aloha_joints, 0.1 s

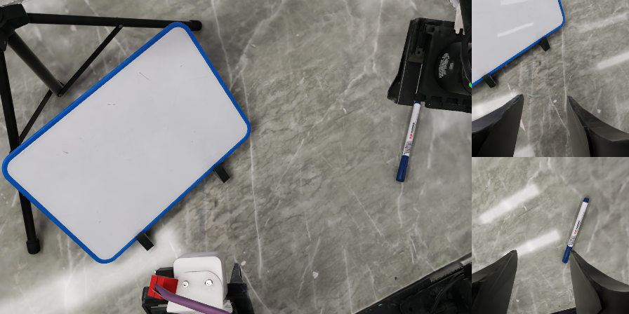R joints -8 72 56 -45 2 23, 280 -339 142, 48 -12 -87, -48 -87 -15, 58. L joints -75 72 42 -4 -43 -33, 184 7 163, 82 -40 -41, -38 -91 13, 52. Camera 143 -4 755, 25 -12 -96, -44 -90 0
[-1.305, 1.253, 0.731, -0.076, -0.758, -0.579, 0.60, -0.143, 1.265, 0.975, -0.793, 0.040, 0.402, 0.67]

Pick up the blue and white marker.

[-1.331, 1.391, 0.844, -0.053, -0.651, -0.503, 0.48, -0.178, 1.357, 0.991, -0.843, 0.121, 0.477, 0.61]
